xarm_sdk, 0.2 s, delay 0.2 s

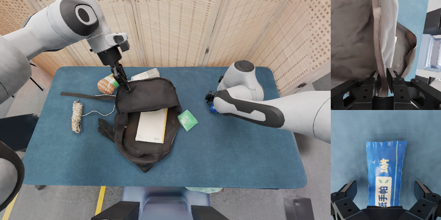R 634 -266 20, -1 -1 -100, -33 -94 1, 85. L 589 181 255, -47 -33 -82, -80 -23 55, 11. Camera 264 -2 764, 40 3 -91, 5 -100 -1
right.set_servo_cartesian([633.6, -266.1, 20.5, 179.6, 0.2, -19.4])
right.set_gripper_position(848)
left.set_servo_cartesian([589.0, 180.5, 254.8, 145.9, -9.0, -67.9])
left.set_gripper_position(108)

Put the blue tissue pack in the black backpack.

right.set_servo_cartesian([642.5, -268.1, 17.2, 179.9, -0.1, -20.0])
right.set_gripper_position(850)
left.set_servo_cartesian([588.7, 180.4, 254.7, 145.8, -9.0, -67.9])
left.set_gripper_position(5)
